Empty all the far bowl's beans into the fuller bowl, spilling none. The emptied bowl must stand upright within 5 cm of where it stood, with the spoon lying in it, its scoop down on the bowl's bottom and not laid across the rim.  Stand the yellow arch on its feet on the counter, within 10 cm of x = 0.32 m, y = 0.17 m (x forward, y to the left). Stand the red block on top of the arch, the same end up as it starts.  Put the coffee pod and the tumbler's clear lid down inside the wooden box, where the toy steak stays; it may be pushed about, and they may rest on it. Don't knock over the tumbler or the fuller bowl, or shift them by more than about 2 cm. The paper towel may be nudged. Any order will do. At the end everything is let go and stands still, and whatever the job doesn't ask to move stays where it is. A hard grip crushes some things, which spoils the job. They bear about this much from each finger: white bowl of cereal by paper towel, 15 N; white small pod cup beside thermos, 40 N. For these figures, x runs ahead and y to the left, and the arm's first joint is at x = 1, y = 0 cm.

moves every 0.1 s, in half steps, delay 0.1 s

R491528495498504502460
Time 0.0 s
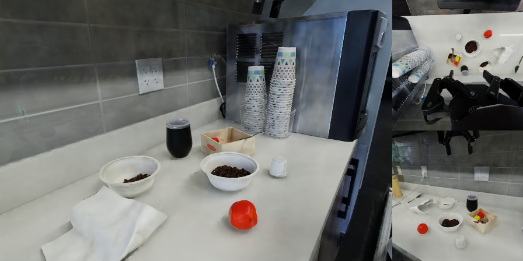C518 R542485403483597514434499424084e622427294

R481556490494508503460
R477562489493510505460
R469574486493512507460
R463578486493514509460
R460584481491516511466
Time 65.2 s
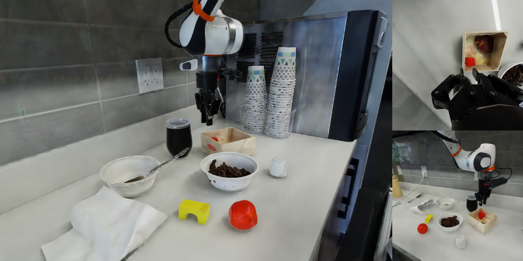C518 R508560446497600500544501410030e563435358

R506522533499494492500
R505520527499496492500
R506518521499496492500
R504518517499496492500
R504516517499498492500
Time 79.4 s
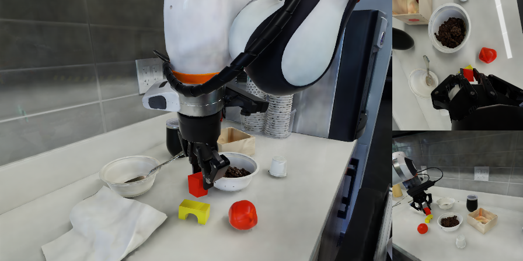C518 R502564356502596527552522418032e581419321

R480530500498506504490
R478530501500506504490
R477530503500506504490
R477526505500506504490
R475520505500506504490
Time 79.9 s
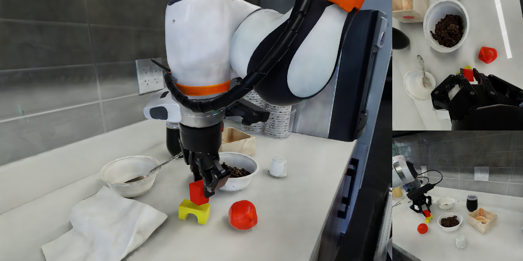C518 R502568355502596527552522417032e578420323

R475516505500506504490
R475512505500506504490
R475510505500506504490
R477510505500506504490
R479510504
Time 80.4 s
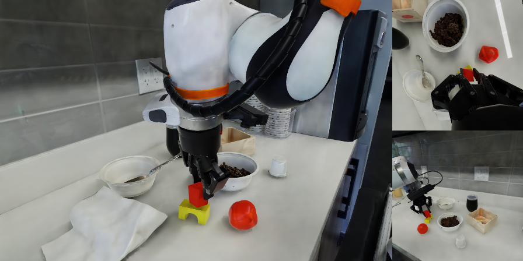C518 R501569356502596527551522417032e576420324

R488510503
R494506501
hold
hold
R500496498
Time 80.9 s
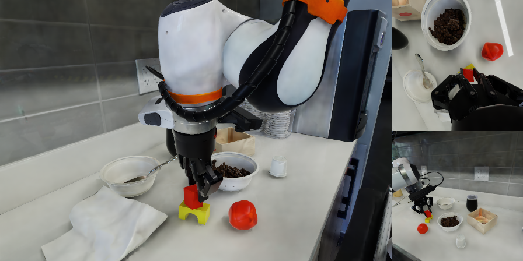C518 R499570356502596526549522416031e573421325

R500496496
R500496498
R502496498
R502496500
R502496500
R502496500
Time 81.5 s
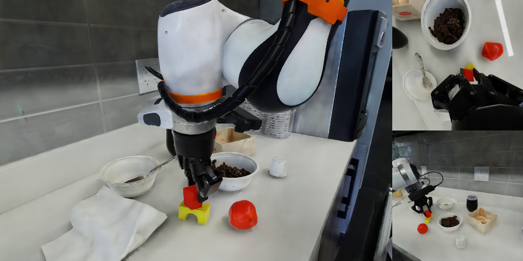C518 R499570356502596526549522416031e573421325

R502496500
R502496500500500502525
R502496500500500500525
R504498500500498500525
R504500498500498500517
R506502499500498500509
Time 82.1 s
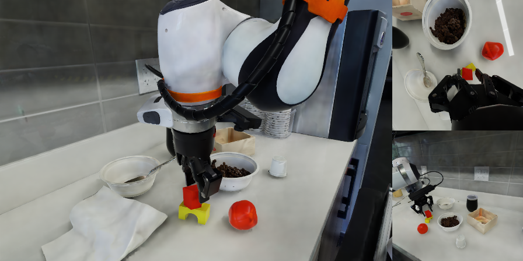C518 R498570356501596527549523416051e573421325

R506502499
R504502498
hold
hold
hold
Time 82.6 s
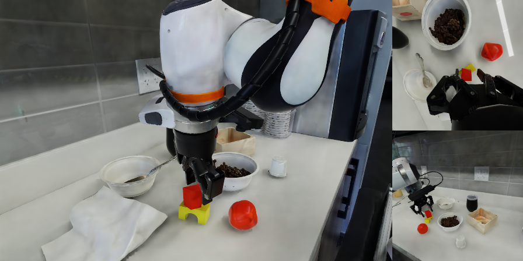C518 R499570356501596527550523416056e574421325

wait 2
R500466502
R500432502
R513426528496502500500
R530432550494502497500
R543450563492502497500
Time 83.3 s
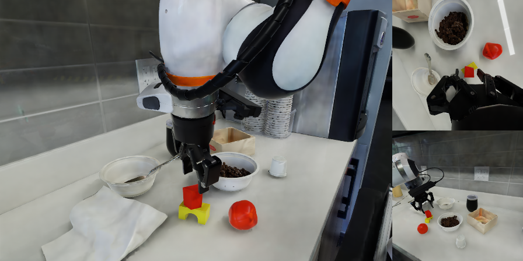C518 R498563359499596526549523416056e579420323

R554474571489502495500
R558492575487500494500
R559502577487500494500
R546506556488500497500
R546508552488500499500
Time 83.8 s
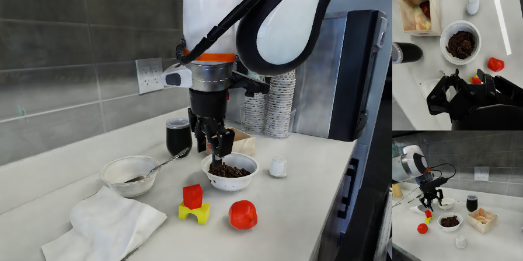C518 R507558373500598522548519414056e587419323

R549508550488500499500
R558508559488500501500
R545506548490500501500
R553506546488500501500
R559506543488502503500
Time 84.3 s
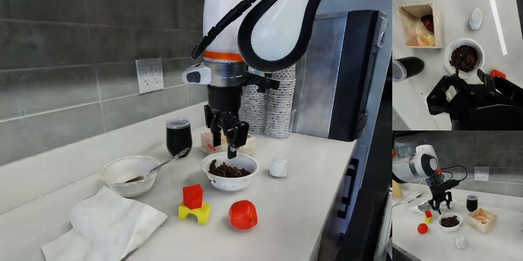C518 R517560384501599517547514413056e589419325

R569506546486502502500
R556504537490500503500
R561504531490500503500
R567504526490500503500
R579504529488500503500
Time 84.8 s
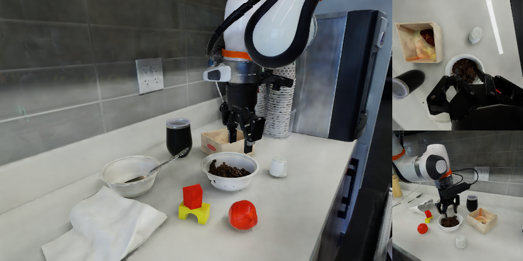C518 R528561392502599511545509411056e592419327

R564502522490500503500
R568502518490500503500
R569502510488500501500
R570502508488500501500
R566500506488502501500
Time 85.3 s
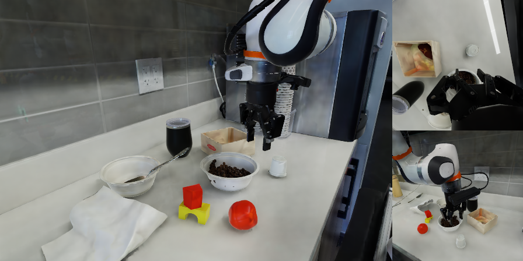C518 R541562397501600507544506411056e596419327

R550498504490500501500
R540496501492500501500
R534496498492500501500
R532496498492500501500
R530496498492500501500
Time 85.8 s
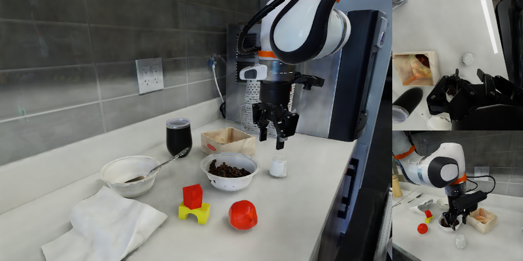C518 R550563398501600504543503410056e599419326

R528496499492500501500
R528496499492500501500
R526496499492500501500
R526498499492500501500
R519496496494498499500
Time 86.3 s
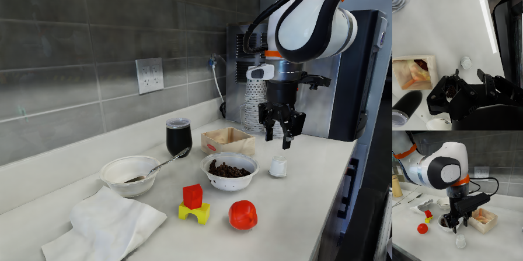C518 R554563398501600502543502410056e601419325

R513496495
R508496497
R508496497
R508496499
R506494501
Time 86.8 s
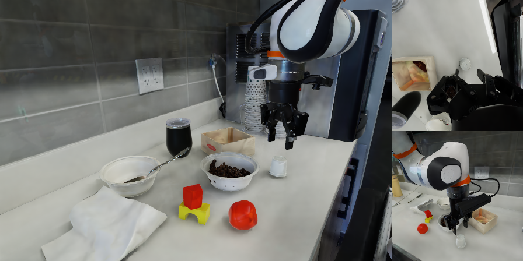C518 R555563398501600501543501410056e602419325

R502494500
R500496502
R498498504
R498500504
hold
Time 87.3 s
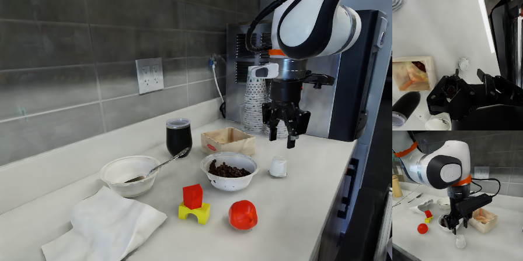C518 R556562398500600500544500410056e602419324

hold
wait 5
R502524502
R502540502
R500540504
R497546506
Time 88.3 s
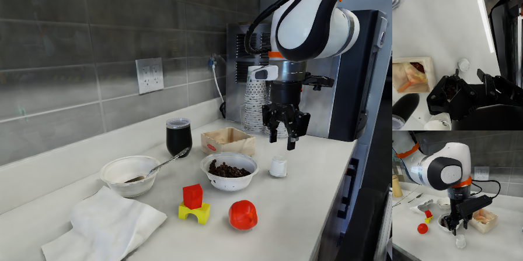C518 R556564397501600499543499410056e600419326

R495544505
R493542505
R493534505
R495528505
R493524505
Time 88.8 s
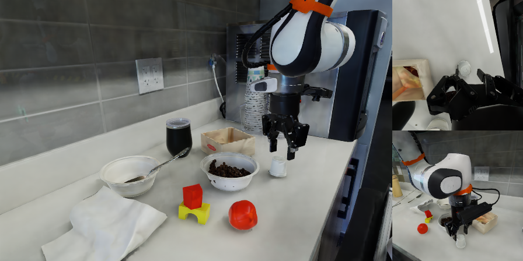C518 R557571397502600498543498410056e593419331

R493522505
R493522505
R495522505
R495518505
R495512505
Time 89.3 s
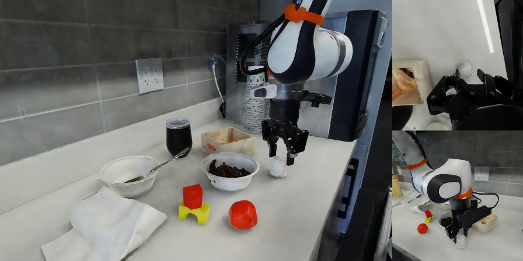C518 R557575397502600498543498410056e588420334

R495506507
R495502507
R495500507
R493500505
R496500504
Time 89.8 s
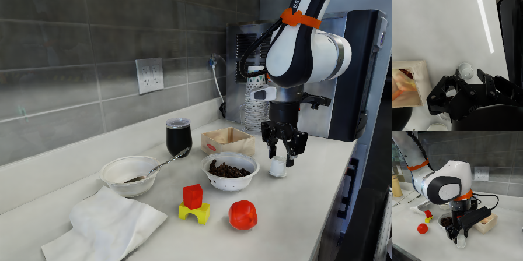C518 R557576398502600499543498410056e587420335

hold
hold
R500502496
R500502496
R500502496
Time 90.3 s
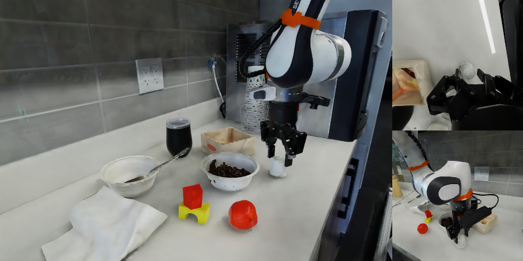C518 R556576399501600500544500410056e587420336

hold
hold
hold
hold
R500498500500500502477
R500498500500500502477
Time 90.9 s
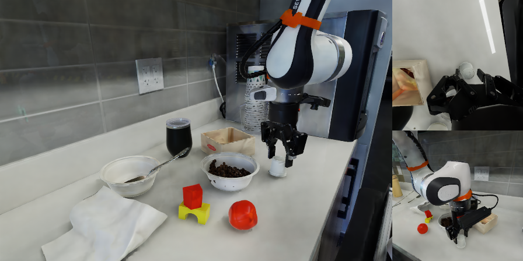C518 R556576398501600500544500410055e586420336

R500498500500500500480
R500498500500500500489
hold
hold
hold
